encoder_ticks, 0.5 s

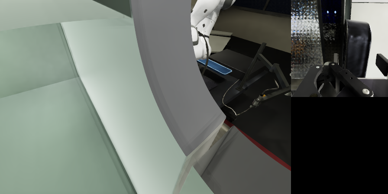R joints 4 -32 18 -153 -120 134 -130, 530 88 637, 95 -32 2, -2 0 100, 70. Camera 886 615 957, -45 -61 -66, -80 60 0
2098,1688,2257,302,680,3570,567,70

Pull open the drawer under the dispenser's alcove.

2160,1628,2345,300,1093,3498,455,30
